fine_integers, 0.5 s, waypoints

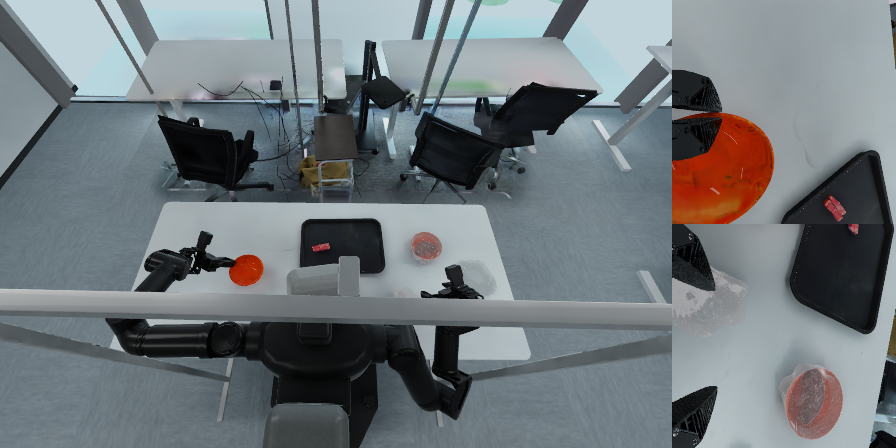R 270 -444 184, 52 22 -83, 37 -93 -2, 92. L 404 421 99, 36 -49 -79, -51 -82 27, 4. Camera -140 -47 1351, 52 0 -85, 2 -100 1
26966,-44408,18395,-28393,-5300,-8694,9240,40350,42081,9867,25637,-6176,6901,362

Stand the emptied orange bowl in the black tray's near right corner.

26966,-44408,18395,-28393,-5300,-8694,9240,53419,26126,11747,25275,-7000,8000,0
